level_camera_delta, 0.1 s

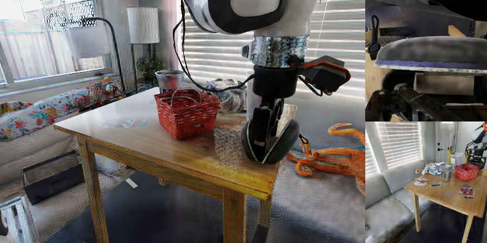R 172 228 402, 3 100 4, -55 5 -83, 88. Camera 248, -1 39 92, 100 2 0

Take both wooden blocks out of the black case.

R509504502496500503500
